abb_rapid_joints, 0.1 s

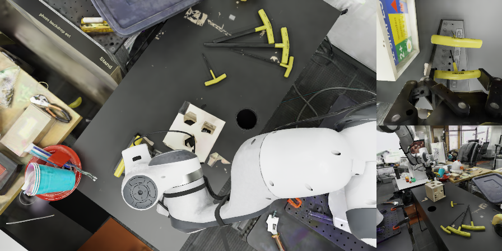R joints 4 32 24 -111 -33 142 43, 577 280 113, 13 -6 -99, -11 99 -7, 79. Camera 476 209 1111, 8 -11 -99, -83 -56 0
MoveAbsJ [4.2,32.1,23.9,-111.0,-32.9,142.4,42.5], vmax, fine, tool0;
g_MoveTo 79.4;

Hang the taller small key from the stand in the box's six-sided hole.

MoveAbsJ [3.8,31.8,24.0,-111.7,-32.5,143.0,42.5], vmax, fine, tool0;
g_MoveTo 39.0;
